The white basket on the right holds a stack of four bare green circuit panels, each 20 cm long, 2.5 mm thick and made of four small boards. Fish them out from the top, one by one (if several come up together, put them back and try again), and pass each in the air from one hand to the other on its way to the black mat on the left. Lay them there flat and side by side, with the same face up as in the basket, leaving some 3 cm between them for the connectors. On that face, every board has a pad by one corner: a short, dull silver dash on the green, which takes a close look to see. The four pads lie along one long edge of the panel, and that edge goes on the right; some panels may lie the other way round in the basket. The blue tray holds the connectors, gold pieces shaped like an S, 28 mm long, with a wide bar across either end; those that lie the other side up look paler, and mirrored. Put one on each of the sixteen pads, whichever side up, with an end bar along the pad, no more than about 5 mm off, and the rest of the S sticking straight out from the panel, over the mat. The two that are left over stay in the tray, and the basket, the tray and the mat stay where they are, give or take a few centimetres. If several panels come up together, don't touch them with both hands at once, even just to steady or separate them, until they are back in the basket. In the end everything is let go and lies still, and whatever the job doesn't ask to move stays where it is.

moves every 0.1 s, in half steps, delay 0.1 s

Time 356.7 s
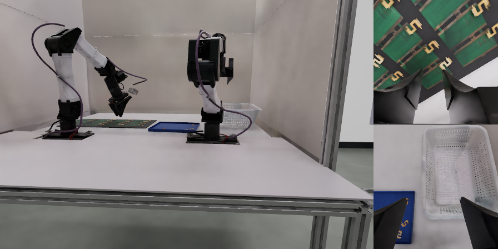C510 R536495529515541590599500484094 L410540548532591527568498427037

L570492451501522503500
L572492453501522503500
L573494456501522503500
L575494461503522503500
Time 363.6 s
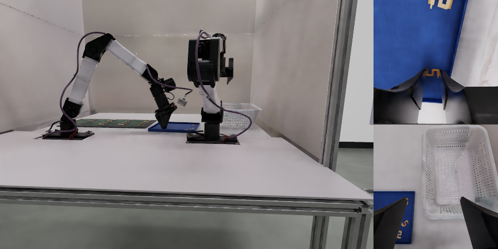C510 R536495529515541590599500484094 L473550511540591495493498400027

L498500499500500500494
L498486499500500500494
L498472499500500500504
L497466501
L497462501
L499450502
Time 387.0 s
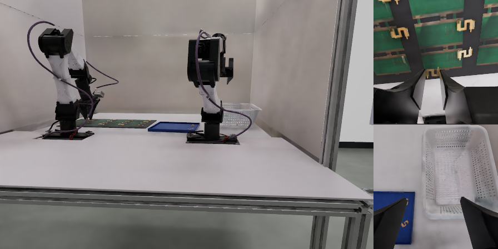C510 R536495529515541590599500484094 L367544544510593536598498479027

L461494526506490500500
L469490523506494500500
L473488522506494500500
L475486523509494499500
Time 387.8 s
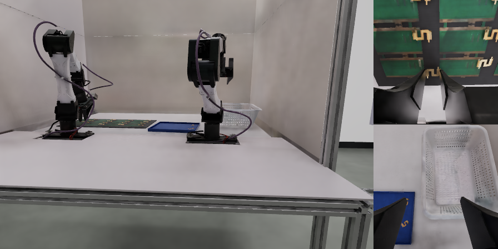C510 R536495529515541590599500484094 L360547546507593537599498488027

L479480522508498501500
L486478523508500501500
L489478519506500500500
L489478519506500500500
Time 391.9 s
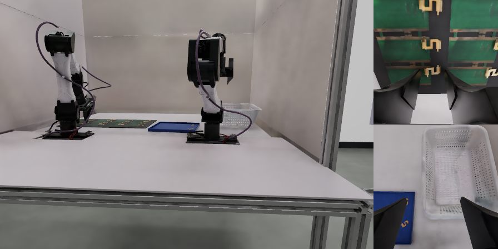C510 R536495529515541590599500484094 L357550550506591540599498489044

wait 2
L500484500
L500470500
L500464500
L499460504
L499448510
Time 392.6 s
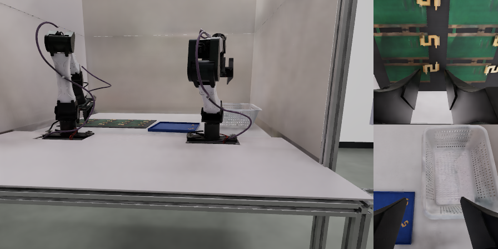C510 R536495529515541590599500484094 L357549548507592538599497489044

L500442511506498502500
L523428506512498502540
L544418503519496500540
L574406494528494499540
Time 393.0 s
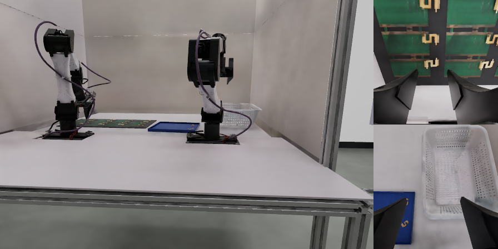C510 R536495529515541590599500484094 L358543549507591541599498489068

L592402486534490499513
L602408477534484499508
L602418468531480496500
L594426469529476495500
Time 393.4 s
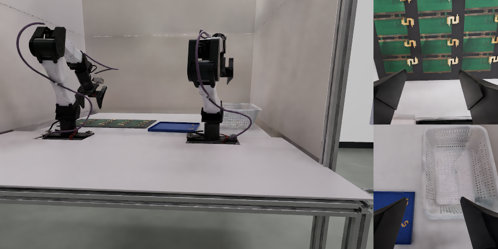C510 R536495529515541590599500484094 L374527548509581559599500485094

L583430474529472497500
L557442482524470498500
L535446491522470499500
L502456505517470500500
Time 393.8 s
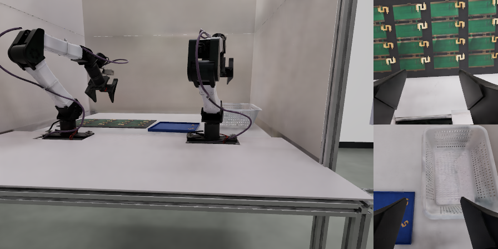C510 R536495529515541590599500484094 L392520542511573567599499484094

L489458513515474499500
L486464514513480500500
L489466513511486500500
L492466512511490500500
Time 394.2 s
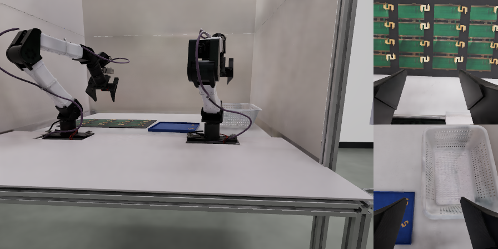C510 R536495529515541590599500484094 L392519542505572570600500492094

L493468513511492500500
L496472511509492499500
L498484506506496500500
L499492502
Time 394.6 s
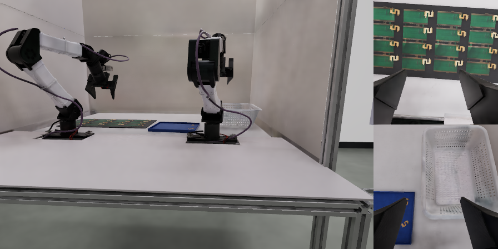C510 R536495529515541590599500484094 L391515543503569573600500496094

hold
hold
hold
hold
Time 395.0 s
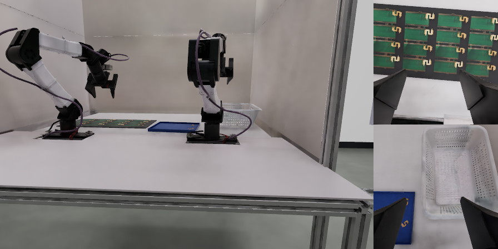C510 R536495529515541590599500484094 L391514544502568573600500497094

hold
hold
hold
hold
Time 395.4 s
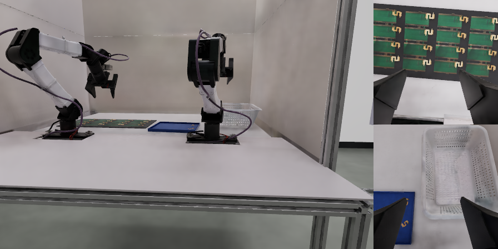C510 R536495529515541590599500484094 L391514544502568573600500497094

hold
hold
hold
hold
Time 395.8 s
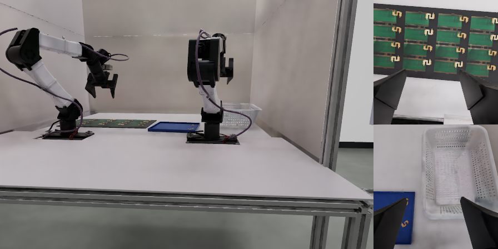C510 R536495529515541590599500484094 L391514544502568573600500497094

hold
hold
hold
hold
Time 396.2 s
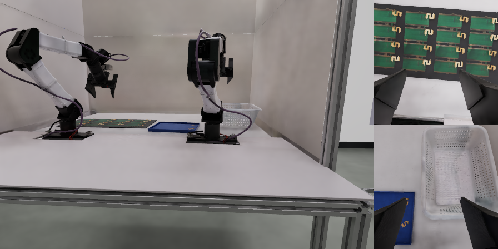C510 R536495529515541590599500484094 L391514544502568573600500497094

done
